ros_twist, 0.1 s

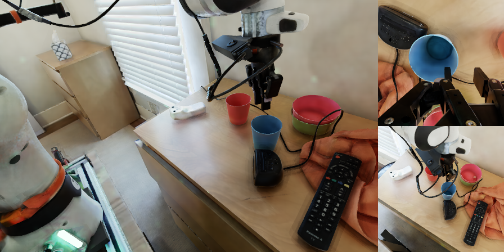R 524 -99 122, -8 -10 -99, 41 90 -13, 35. Camera 136 -391 441, 38 70 -61, 79 -58 -18

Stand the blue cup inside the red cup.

twist: {linear: {x: -0.004, y: -0.001, z: 0.003}, angular: {x: 0.00, y: 0.00, z: 0.00}}
gripper: {position: 0.035}
